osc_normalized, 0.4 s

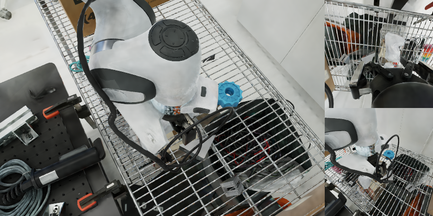R 548 -46 83, 1 1 -100, -20 98 1, 89. Camera 425 -248 703, 18 37 -91, 90 -44 0

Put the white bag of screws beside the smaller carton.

[-0.034, 0.069, 0.002, -0.006, 0.002, 0.014, -1.00]
